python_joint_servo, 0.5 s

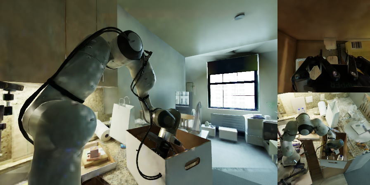R joints 1 28 -13 -127 16 126 2, 409 -64 86, -43 21 -88, 42 91 1, 62. Camera -107 -349 498, 81 59 1, 59 -81 -1
arm.servo_j([0.024, 0.484, -0.223, -2.219, 0.271, 2.195, 0.034])
arm.gripper.move(0.062)

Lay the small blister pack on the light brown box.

arm.servo_j([0.017, 0.540, -0.194, -2.237, 0.291, 2.276, 0.028])
